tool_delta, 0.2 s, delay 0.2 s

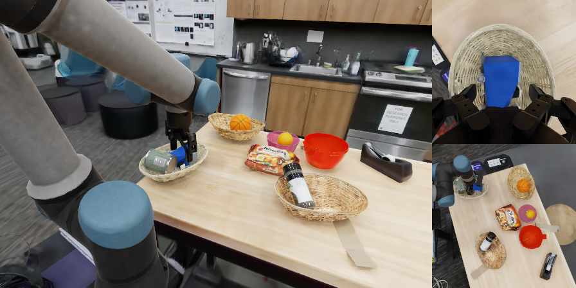R -105 411 685, -2 100 2, 63 3 -78, 85. Camera 467, 1 48 88, 100 -2 0

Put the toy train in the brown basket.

R498501510501499500501
